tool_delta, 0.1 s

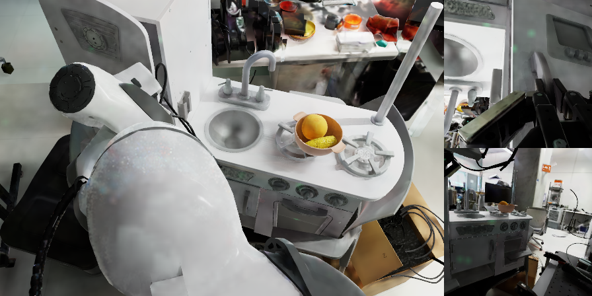R -180 618 547, 6 82 57, -99 -1 11, 16. Camera 1047, 0 80 60, 100 0 0

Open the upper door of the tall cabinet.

R543538471514499519484
